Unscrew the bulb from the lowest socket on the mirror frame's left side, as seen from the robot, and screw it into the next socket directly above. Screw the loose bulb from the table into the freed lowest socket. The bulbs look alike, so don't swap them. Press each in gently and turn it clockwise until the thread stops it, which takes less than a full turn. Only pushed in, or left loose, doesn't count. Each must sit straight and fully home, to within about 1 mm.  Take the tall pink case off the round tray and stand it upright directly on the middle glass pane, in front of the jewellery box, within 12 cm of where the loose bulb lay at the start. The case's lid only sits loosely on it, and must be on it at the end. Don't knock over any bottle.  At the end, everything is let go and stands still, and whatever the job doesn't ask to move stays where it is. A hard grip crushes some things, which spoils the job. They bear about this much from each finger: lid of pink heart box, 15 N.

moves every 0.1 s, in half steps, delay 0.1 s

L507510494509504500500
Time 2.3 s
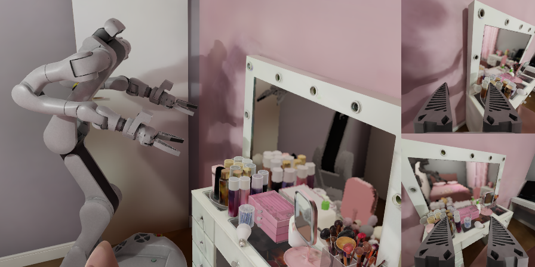C520 R475665650593537491491499400119e318617683 L490664774592536484485494401118e328618778

L515522487519508502500
L523532480528510502500e528544577
L529540476534512503500e538552589
L531544468537518502493
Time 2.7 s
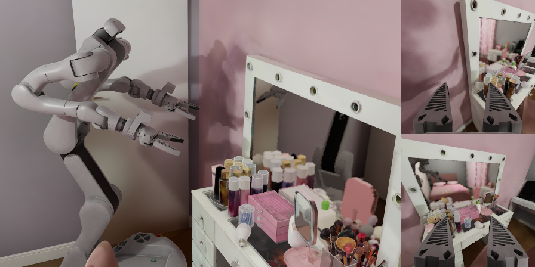C520 R475665650593537491491499400119e318617683 L493668771591540485480509402118e331623785

L532540471537516502493
L532540473537514502493
L532540475537514502500
L533540476537516502495
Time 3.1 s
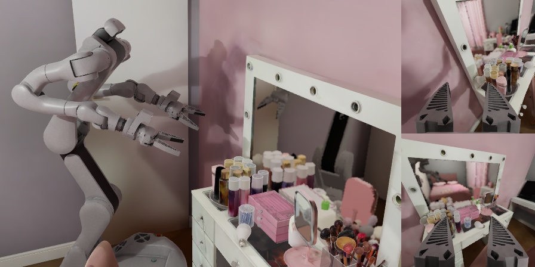C520 R475665650593537491491499400119e318617683 L499677765588545487469533411110e341634796

L533540476537516502500
L534542474537516502494
L534542474537514502500
L533540476537514502495
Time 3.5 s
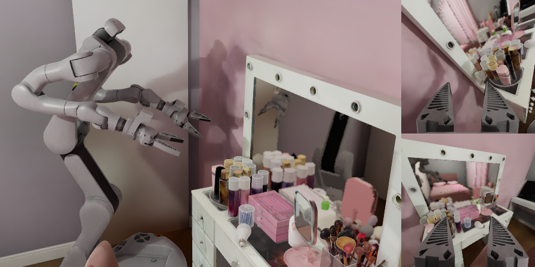C520 R475665650593537491491499400119e318617683 L505686759586550491459556428102e357646803

L533540478537514502500
L534540479537514502495
L536542479537514502500
L536540479537514502495
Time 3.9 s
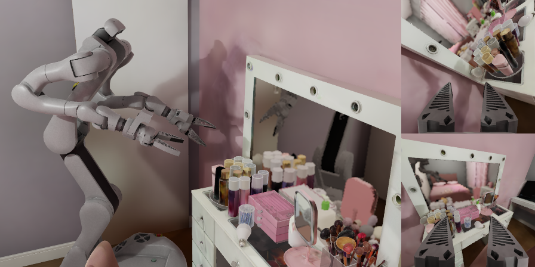C520 R475665650593537491491499400119e318617683 L511695753584554495452572450096e373653805

L536540479537514502500
L535540481537514502495
L537540482537514502500e567522481
L537538482537514502494e562520476
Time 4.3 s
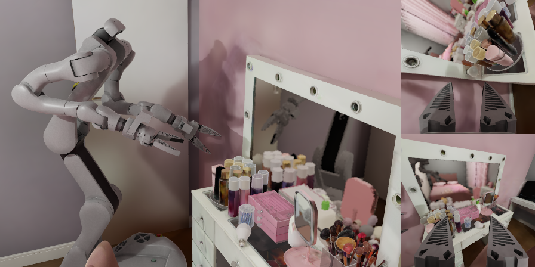C520 R475665650593537491491499400119e318617683 L517704749583556502446581475091e388658804

L534540474537514502500
L535540472537514502495
L535540472537514502500
L541542475537514502494
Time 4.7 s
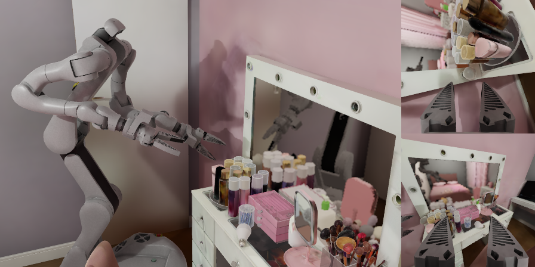C520 R475665650593537491491499400119e318617683 L523713744583556508444583503084e400661799

L544546477536514504500
L555542486523510502500
L555532495509504500500
L549524499504502500500
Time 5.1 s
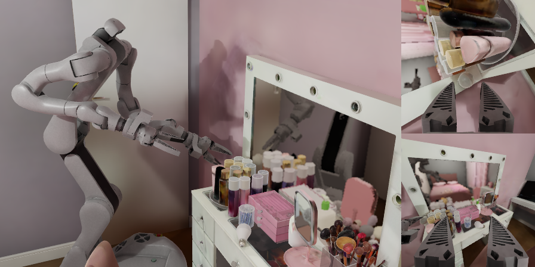C520 R475665650593537491491499400119e318617683 L532722741582555512443580521080e410662794

L539520501
L531514499
L524512500
L520510500
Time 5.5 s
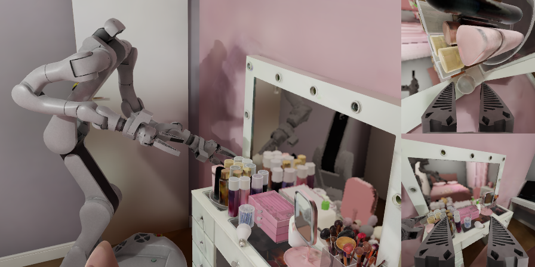C520 R475665650593537491491499400119e318617683 L538726741582556512443579522080e415662792

L517508501
L515506501
L513504500
L512504499
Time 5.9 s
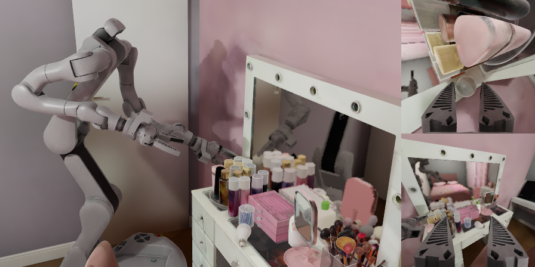C520 R475665650593537491491499400119e318617683 L541727741582555512443579522080e416662791

L512504499
L512506499
L511504501
L506502501
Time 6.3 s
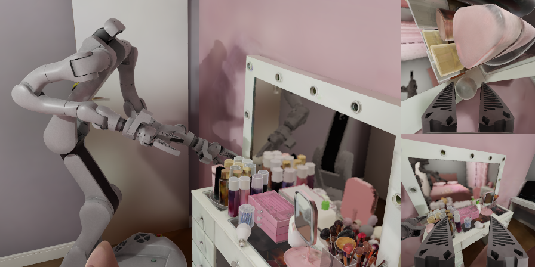C520 R475665650593537491491499400119e318617683 L542728741582555512443579522080e418662790

hold
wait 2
L504498497
L504494495
L504496497501500498490
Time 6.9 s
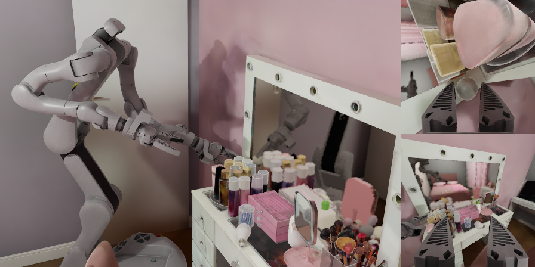C520 R475665650593537491491499400119e318617683 L543728741582555512444580522080e418662790

L501500498503500499490
L500498500502500501481
L500496500500500500481
L498498499500500500481
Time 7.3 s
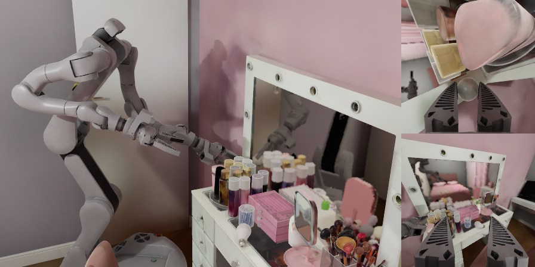C520 R475665650593537491491499400119e318617683 L543728741582555512443579522064e418662789

L498498499500500500481
L498498499500500500490
L498498499500500500490
L500498500500500500490
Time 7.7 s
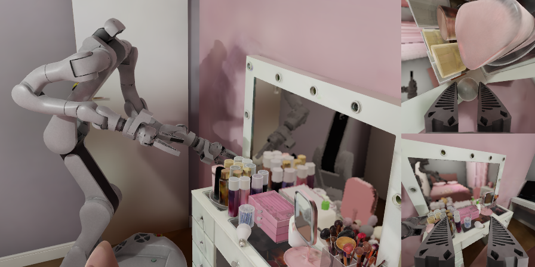C520 R475665650593537491491499400119e318617683 L543728741582555512443579522064e418662790

L500500500
L498500499
hold
L501500498496500498490
L501498498495500497490
L500498500491500496490
L501498498489500495490
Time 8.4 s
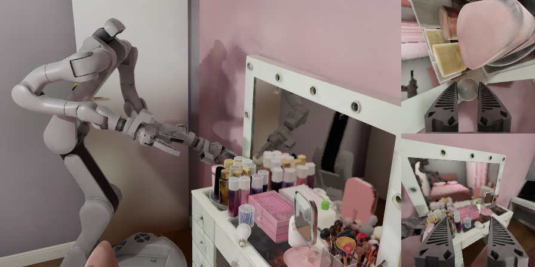C520 R475665650593537491491499400119e318617683 L543728741583555511444581519064e417662790

L499500497487500494490
L501498498484500492490
L501498498484502492490
L499498497484502492490
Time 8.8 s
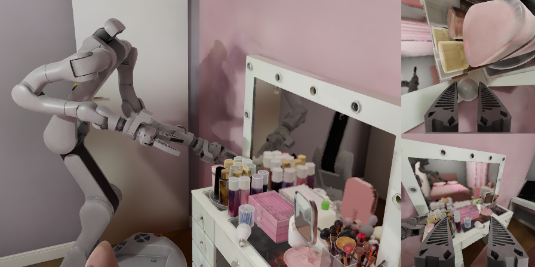C520 R475665650593537491491499400119e318617683 L543727741585552505448585511064e413662792

L498498499484500492490
L501498498486500493490
L501498498486500493490
L501498498484500492490
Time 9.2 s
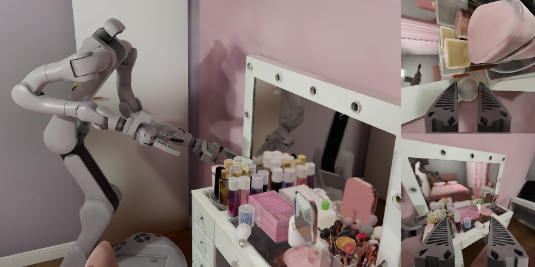C520 R475665650593537491491499400119e318617683 L543727741588548500452588501064e409662794

L500498500484500492490
L500496500484500492490
L500496500484500492490
L500498500484500492490
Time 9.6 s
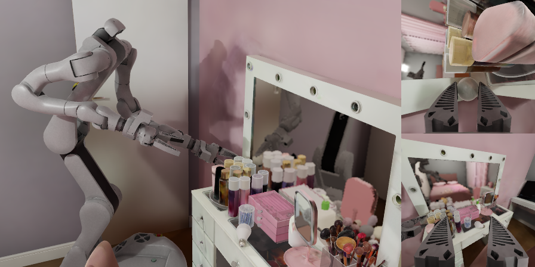C520 R475665650593537491491499400119e318617683 L543727741590544495456589491064e406662795

L500498500491500496490
hold
hold
hold
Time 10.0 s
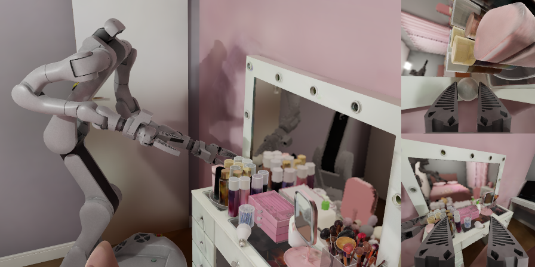C520 R475665650593537491491499400119e318617683 L543727741591542493458590488064e405662796

L500498500496498498504
L500498500493498497500
L501498498489500495500
L501498498487500494500
L501498498486500493500
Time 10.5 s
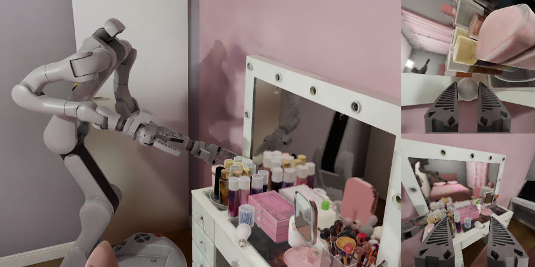C520 R475665650593537491491499400119e318617683 L543726741592539491460590481064e404662796

L501498498486500493500
L501496498486500493500
L500496500484500492500
L500498500483498494500
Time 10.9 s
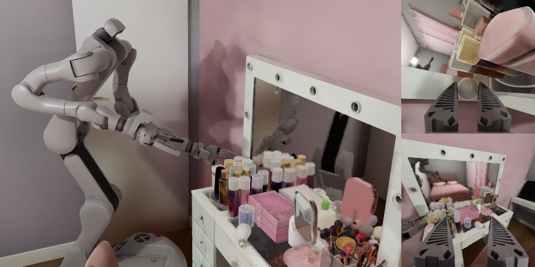C520 R475665650593537491491499400119e318617683 L543726741593533488464589471064e402662796

L500498500485496495500
L500498500486492496500
L501498503486490496500
L501498503486490496500
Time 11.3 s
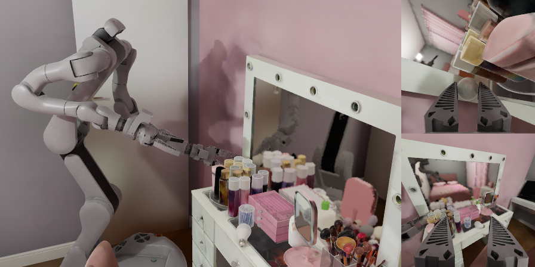C520 R475665650593537491491499400119e318617683 L543725741595529489469587461064e402663794

L501500503486490496500
L501500503486490498500
L502500501487490500500
L502502501487490500500
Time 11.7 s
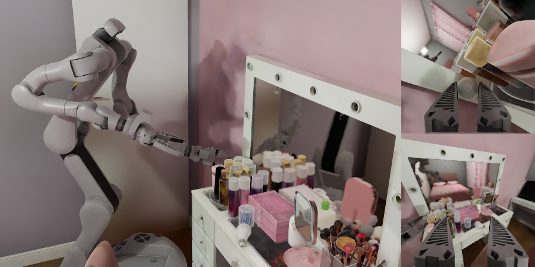C520 R475665650593537491491499400119e318617683 L543725741596527492473584452064e401663791

L501502503486490498500
L499502502485490499500
L499502502485490499500
L499502502485492499500
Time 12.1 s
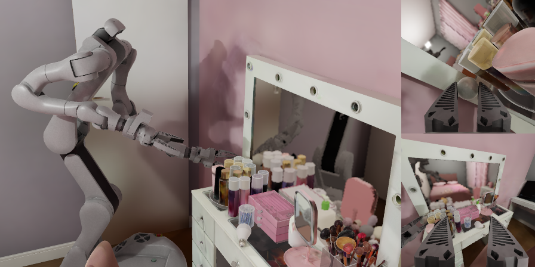C520 R475665650593537491491499400119e318617683 L543725742597525496478578442064e401664787

L500504500487492500500
L500504500487492500500
L499504502484490501500
L499504502484490501500
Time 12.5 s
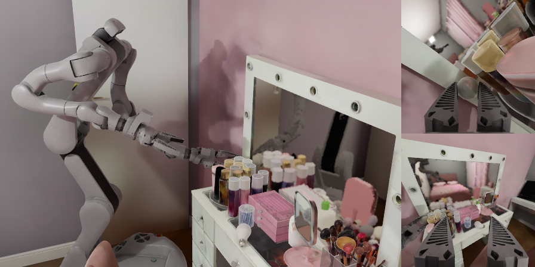C520 R475665650593537491491499400119e318617683 L543725742597524499481573434064e400664785

L499504502486492502500
L499506502486492502500
L497506501484492501500
L497504501481490502500
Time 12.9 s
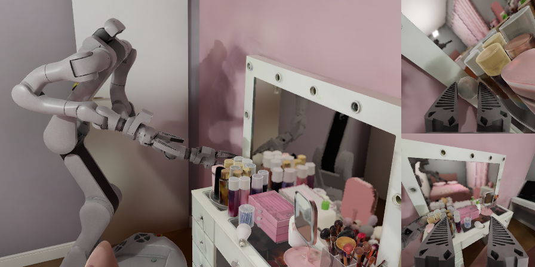C520 R475665650593537491491499400119e318617683 L543725743597525502485565425064e399665781

L496506503480490504500
L497506501479490503500
L497504501477490502500
L497504501476490504500
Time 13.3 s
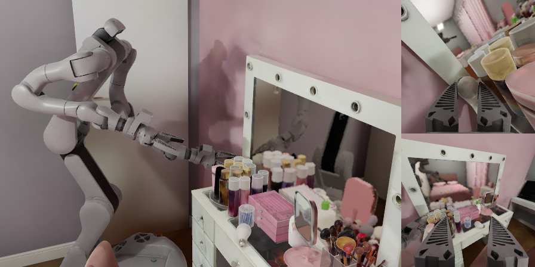C520 R475665650593537491491499400119e318617683 L543725743596527505489554417064e398665779

L497506501475492506500
L497504501473492505500
L497504501473492505500
L498502499472494502500e497500507
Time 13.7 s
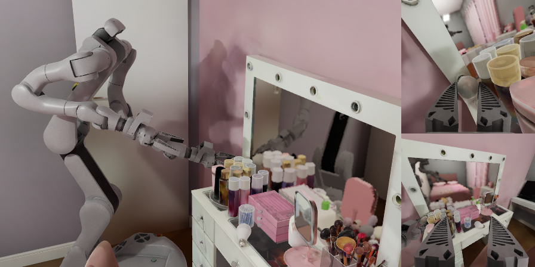C520 R475665650593537491491499400119e318617683 L542726743595531506494537407063e396665776

L498502499473496501500e500500513
L500500500476498495500
L500500500474498490500
L500500500474500490500
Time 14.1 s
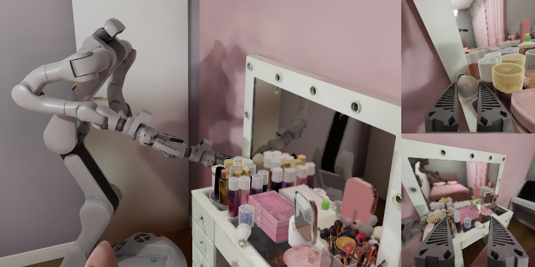C520 R475665650593537491491499400119e318617683 L542726743596529502497518402063e396665777

L501500498474500490500
L501500498474500490500
L501500498475500493500
L501500498477500493500
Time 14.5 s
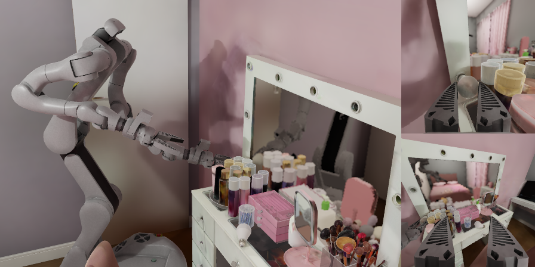C520 R475665650593537491491499400119e318617683 L541726744597523498498500400063e397665778

L501502498479500492500e523500508
L503502499483500494500e523500508
L504502502486500496500
L500500500490500498500
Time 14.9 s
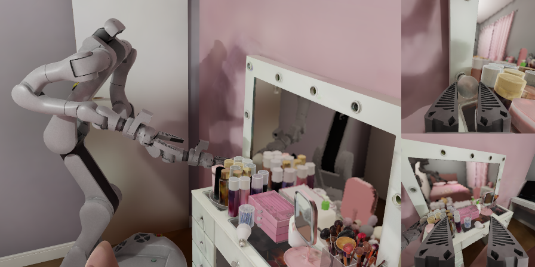C520 R475665650593537491491499400119e318617683 L541726744598518496498487401063e400665779

L498502499494500499500
L497502496
L497502496
hold
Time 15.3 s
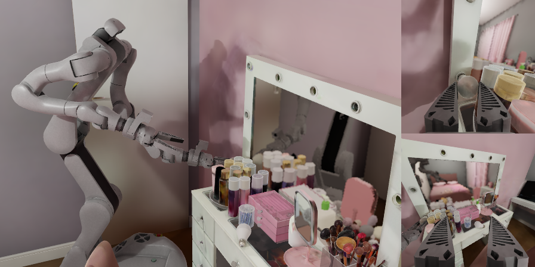C520 R475665650593537491491499400119e318617683 L541726743598517496498485401063e398665778

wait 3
L472498489
L447496477
L452454484
L475410497498500499500
L487402505488500497500
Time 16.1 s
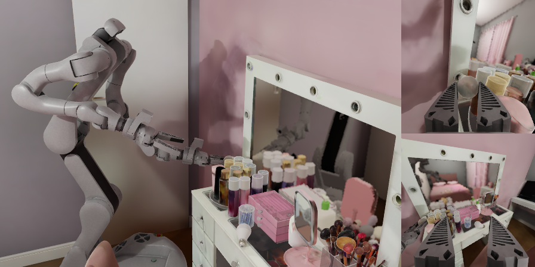C520 R475665650593537491491499400119e318617683 L534716741599517495498483401063e390664779

L489412504479500492500
L494438499472500489500
L498462499467500486500e506502507
L500470500466500484500e518504504
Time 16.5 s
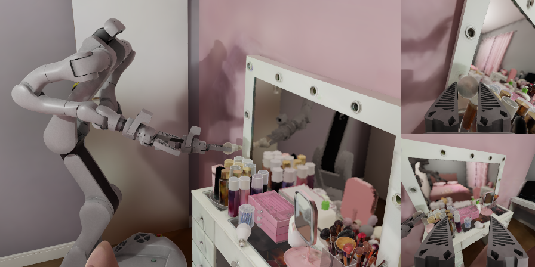C520 R475665650593537491491499400119e318617683 L532704742599509494497464407063e382663779

L504466497468500483500
L504464497466500484500
L504464495466500484500
L504464495466500484500
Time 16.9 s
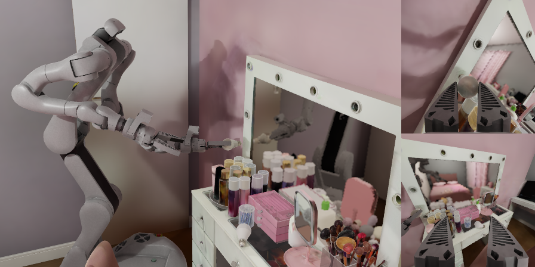C520 R475665650593537491491499400119e318617683 L532698742600496493492443418063e386663778

L504464495466500484500
L504464495466500484500e532506489
L503464495466500484500e534504489
L505462498466500482500
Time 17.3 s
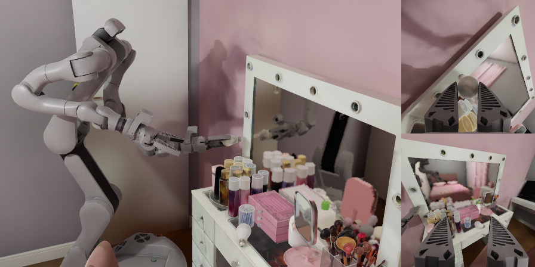C520 R475665650593537491491499400119e318617683 L532692742599484497486425435063e390664775

L505464498466500482500
L505462494466500484500
L504462495466500484500
L504466495466500484500e530500483
